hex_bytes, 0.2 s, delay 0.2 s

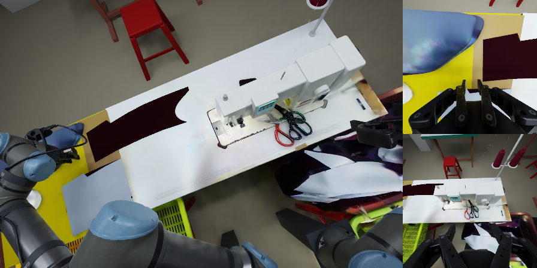R 300 450 132, -18 88 44, 93 1 36, 88. L -654 804 96, 0 100 -1, 91 0 41, 34. Camera 880, -12 97 23, 99 13 0

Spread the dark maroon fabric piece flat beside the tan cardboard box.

8008008008008008000005A865F87A7E37FC8249CF
